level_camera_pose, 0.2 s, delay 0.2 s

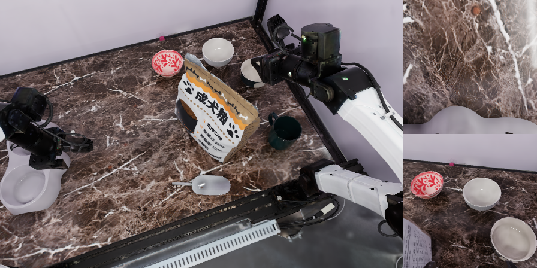R 169 524 478, -45 51 73, 86 4 51, 55. L -386 697 260, 11 99 0, 13 -2 -99, 52. Camera 790, 1 90 44, 100 -1 0
R542631370455551573586504551055 L403674315511599500513498401052

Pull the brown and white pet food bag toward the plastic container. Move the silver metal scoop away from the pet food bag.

R535620362453558567582501557054 L418672312512599500510499400044
